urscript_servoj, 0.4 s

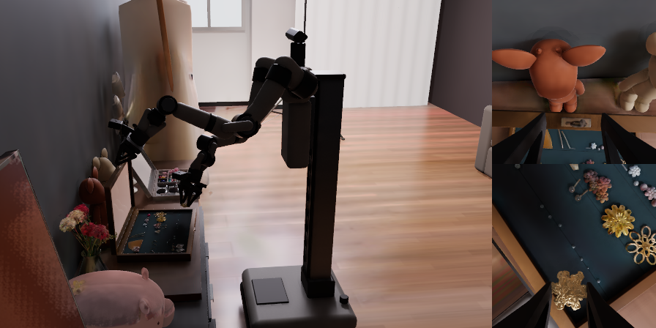R joints -8 -17 -45 -75 -6 62 -6, 494 204 76, 34 41 -85, 77 -64 0, 30. L joints -34 12 10 -83 -2 71 -23, 710 313 300, 68 -2 -73, -4 -100 -1, 48. Torso joints 628. Base. Camera 447 1912 853, -10 -93 -34, -99 11 0
servoj([-0.1412, -0.2963, -0.7839, -1.3131, -0.0990, 1.0798, -0.1044]) # right
rq_move(170) # right
servoj([-0.5958, 0.2016, 0.1698, -1.4510, -0.0341, 1.2380, -0.3954]) # left
rq_move(119) # left
set_torso([0.628])
set_base([0.000, 0.000, 0.0000])

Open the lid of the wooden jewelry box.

servoj([-0.1412, -0.3891, -0.7651, -1.1436, -0.1460, 0.9946, -0.1027]) # right
rq_move(185) # right
servoj([-0.3318, 0.4821, 0.2115, -1.8377, 0.0826, 1.2839, -0.5893]) # left
rq_move(113) # left
set_base([0.000, 0.000, -0.0049])
